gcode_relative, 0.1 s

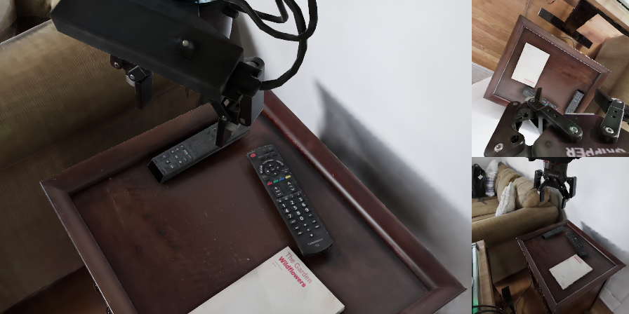R 438 -10 343, -12 1 -99, -50 86 6, 88. Camera 274 -375 784, 33 53 -78, 85 -53 0

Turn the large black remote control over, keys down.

G91 G1 X4.3 Y-1.8 Z-7.6 A0.1 B-0.5 C1.6 S88.2
